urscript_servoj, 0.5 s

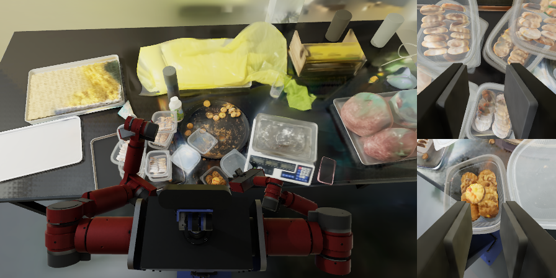R joints 119 -73 26 116 26 -74 -138, 312 -149 129, 33 53 -78, 57 -77 -29, 22. L joints -120 -119 113 -98 29 118 -34, 497 296 237, 35 7 -93, 31 -95 4, 28. Camera -106 -25 1313, 47 0 -88, 1 -100 0
servoj([2.0737, -1.2739, 0.4619, 2.0328, 0.4506, -1.2851, -2.4060]) # right
rq_move(183) # right
servoj([-2.1015, -2.0703, 1.9764, -1.7066, 0.5061, 2.0661, -0.5862]) # left
rq_move(165) # left

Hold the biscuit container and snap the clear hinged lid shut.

rq_move(188) # right
servoj([-1.8912, -2.0734, 2.2941, -1.7110, 0.3457, 1.9584, -1.0886]) # left
rq_move(170) # left
